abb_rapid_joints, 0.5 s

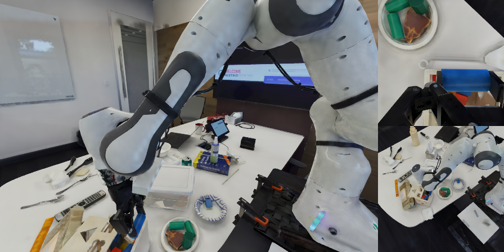R joints 38 35 6 -109 -2 131 8, 410 395 196, -19 -13 -97, -57 82 0, 60. Camera 85 557 621, 61 -72 -32, -76 -65 3
MoveAbsJ [37.6,35.4,5.8,-108.9,-1.9,131.3,8.3], vmax, fine, tool0;
g_MoveTo 60.0;

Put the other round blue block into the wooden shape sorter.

MoveAbsJ [38.7,41.6,5.7,-100.2,-1.8,127.3,9.7], vmax, fine, tool0;
g_MoveTo 19.6;
